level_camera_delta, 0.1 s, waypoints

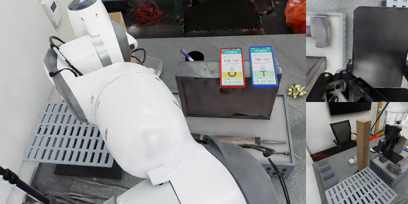R -211 697 517, -1 100 -2, -99 0 13, 79. Camera 1066, -13 81 57, 99 16 0

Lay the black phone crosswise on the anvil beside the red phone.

R590470502501500499484
